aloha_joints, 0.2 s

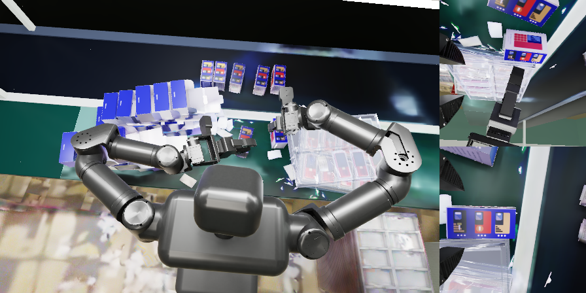R joints 62 -126 -59 -113 -159 37 -62, 433 -218 118, 24 -6 -97, 12 -99 9, 70. L joints 100 125 84 -153 159 -27 28, 312 -81 209, 32 -84 -45, 13 -43 89, 39. Camera -23 19 1122, 33 2 -94, 9 -100 1
[1.741, 2.183, 1.471, -2.662, 2.772, -0.478, 0.488, 0.42, 1.075, -2.196, -1.021, -1.966, -2.767, 0.653, -1.089, 0.74]

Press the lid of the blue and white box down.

[1.741, 2.183, 1.471, -2.662, 2.772, -0.478, 0.488, 0.43, 1.072, -2.196, -1.025, -1.971, -2.767, 0.651, -1.089, 0.75]
